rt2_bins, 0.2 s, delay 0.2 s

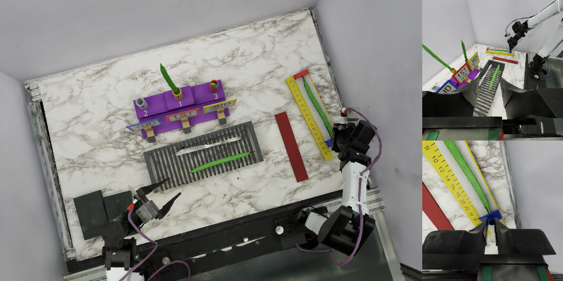R 262 -503 54, 49 -21 -85, -28 -96 7, 16. L 245 96 298, 39 -92 0, -92 -39 0, 49. Camera 236 -21 1342, 11 -3 -99, -27 -96 0

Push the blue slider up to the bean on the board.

0 123 129 128 128 127 129 255 128 128 128 128 128 128 111
